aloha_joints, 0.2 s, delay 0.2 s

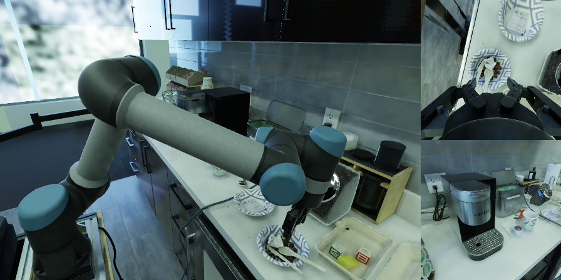R joints -222 -57 78 -104 -86 -149, 599 -338 111, -4 12 -99, 96 28 0, 77. Camera 154 -648 599, 45 80 -41, 87 -49 0
[-3.874, -0.997, 1.355, -1.821, -1.509, -2.594, 0.91]

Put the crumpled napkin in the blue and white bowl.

[-3.819, -1.060, 1.626, -2.133, -1.569, -2.550, 0.68]
